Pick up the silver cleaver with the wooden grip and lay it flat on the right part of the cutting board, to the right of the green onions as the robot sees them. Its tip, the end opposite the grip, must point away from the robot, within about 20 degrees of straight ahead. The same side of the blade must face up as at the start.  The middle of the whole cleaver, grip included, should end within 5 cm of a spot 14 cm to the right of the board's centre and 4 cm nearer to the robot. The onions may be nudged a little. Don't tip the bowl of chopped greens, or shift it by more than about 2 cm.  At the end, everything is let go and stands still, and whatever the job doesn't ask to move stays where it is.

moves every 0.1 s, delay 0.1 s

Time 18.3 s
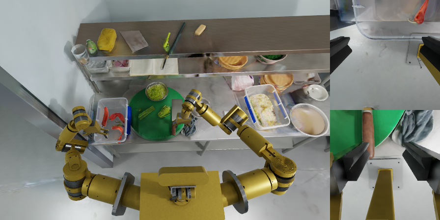C562 R525815381496599512600504499049e586752355 L388814361497600497600503505091e355766334

hold
hold
hold
hold
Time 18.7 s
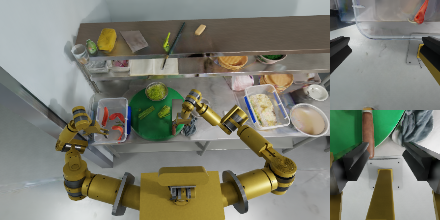C562 R525815381496599512600504499049e586752355 L388814361497600497600503505091e355766334

done
